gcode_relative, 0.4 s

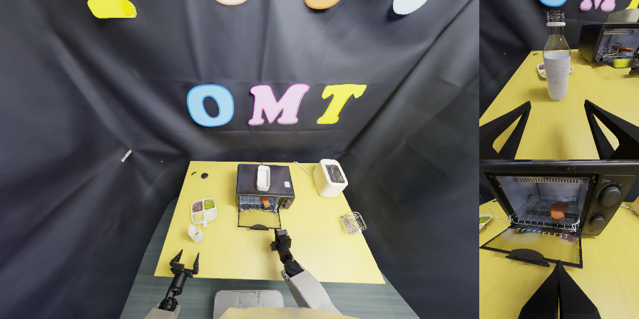R 427 -137 89, 91 13 -40, 14 -99 -1, 0. L 321 322 78, 96 -17 -20, -17 -99 0, 89. Base. Camera 161 59 995, 66 0 -75, 0 -100 0

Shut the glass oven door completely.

T1 G91 G1 X-17.6 Y-17.2 Z-49.5 A-0.8 B1.0 C-0.2 S0.0
T2 G91 G1 X0.0 Y0.0 Z0.0 A0.0 B0.0 C0.0 S90.0
